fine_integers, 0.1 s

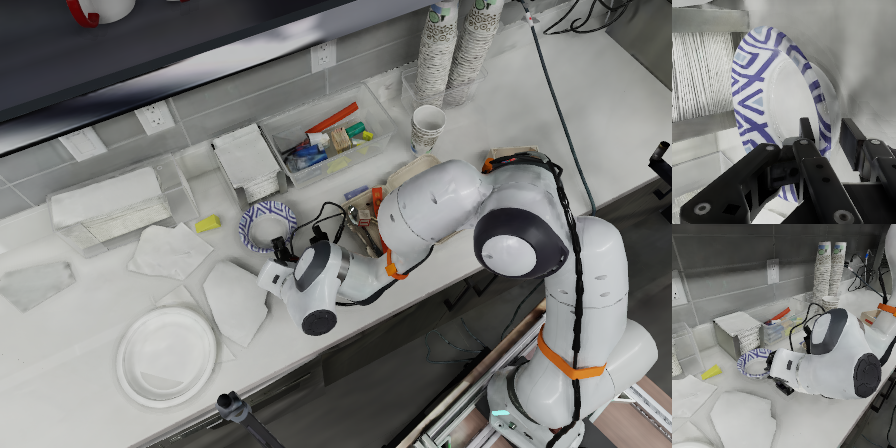R 637 207 32, 77 -22 -59, -57 17 -81, 27. Camera 173 421 1119, 34 -30 -89, -65 -76 1
63667,20737,3218,-14414,19217,-9714,2651

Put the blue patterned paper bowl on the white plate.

64095,20796,2619,-14385,19235,-9692,2564
